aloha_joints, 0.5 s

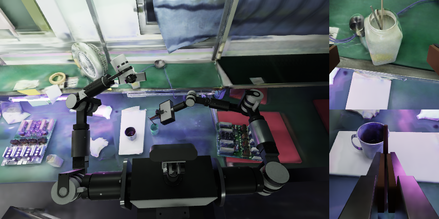R joints -7 86 3 -78 106 40 -30, 447 102 191, -3 82 -58, 100 3 0, 2. L joints -22 88 -24 -75 122 -110 111, 593 196 439, 70 10 -70, 14 -99 0, 74. Camera -179 34 1245, 55 -1 -83, -4 -100 -1
[-0.382, 1.543, -0.427, -1.303, 2.130, -1.919, 1.938, 1.00, -0.124, 1.501, 0.049, -1.354, 1.857, 0.693, -0.519, 0.02]

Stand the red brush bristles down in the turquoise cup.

[-0.382, 1.543, -0.427, -1.303, 2.130, -1.919, 1.938, 1.00, -0.284, 1.511, 0.009, -1.301, 1.806, 0.622, -0.630, 0.00]
